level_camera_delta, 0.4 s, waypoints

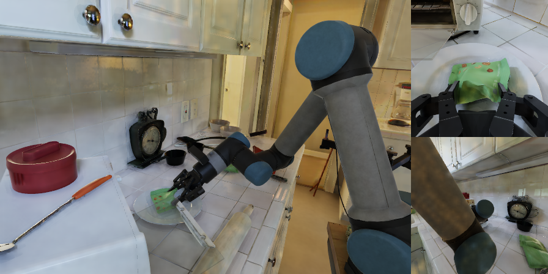R -78 436 708, -73 57 -37, -45 0 90, 51. Camera 469, 2 31 95, 100 -6 0

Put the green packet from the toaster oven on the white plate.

R500506500500499500528
